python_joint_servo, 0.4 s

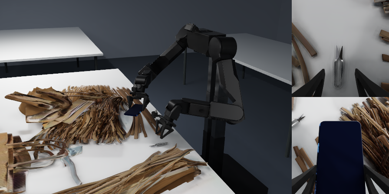R joints -40 22 64 -97 -45 -12 61, 437 15 126, 36 46 -81, 76 -65 -3, 82. L joints 4 -30 -24 107 25 33 -67, 392 266 65, 51 4 -86, 8 -100 0, 52. Camera 982 1691 839, -32 -88 -34, -94 34 0
right.servo_j([-0.694, 0.383, 1.112, -1.696, -0.787, -0.210, 1.060])
right.gripper.move(0.082)
left.servo_j([0.073, -0.520, -0.418, 1.860, 0.435, 0.573, -1.168])
left.gripper.move(0.052)

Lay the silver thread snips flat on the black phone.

right.servo_j([-0.700, 0.392, 1.117, -1.698, -0.775, -0.210, 1.058])
right.gripper.move(0.041)
left.servo_j([0.073, -0.513, -0.429, 1.842, 0.427, 0.582, -1.169])
